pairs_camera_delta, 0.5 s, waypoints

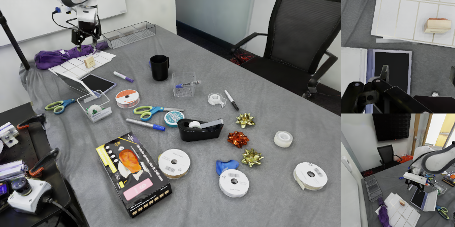R -394 -311 1053, -26 65 71, 54 -51 67, 87. Camera 608, -5 -74 -67

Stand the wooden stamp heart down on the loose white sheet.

position x=+3 y=+8 z=+71 rotation rx=+16.5 ry=-10.8 rz=+14.9 grip=+1
